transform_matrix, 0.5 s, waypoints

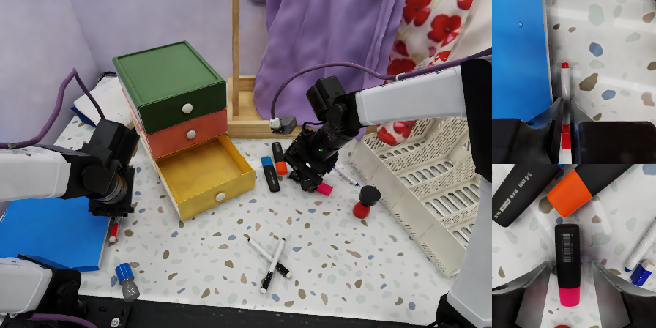R 347 -113 17, 20 34 -92, 88 -47 1, 51. L 218 302 19, 47 25 -85, 17 -97 -19, 8. Camera -111 8 568, 66 4 -75, 8 -100 2
right matrix: 0.430 0.881 0.197 0.347 0.811 -0.473 0.344 -0.113 0.397 0.011 -0.918 0.017; gripper: 0.051
left matrix: 0.868 0.165 0.469 0.218 0.051 -0.968 0.247 0.302 0.494 -0.190 -0.848 0.019; gripper: 0.008

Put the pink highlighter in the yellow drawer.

right matrix: 0.435 0.881 0.186 0.344 0.814 -0.473 0.337 -0.113 0.385 0.005 -0.923 0.012; gripper: 0.000
left matrix: 0.856 0.122 0.503 0.213 0.015 -0.977 0.211 0.331 0.517 -0.173 -0.838 0.024; gripper: 0.000
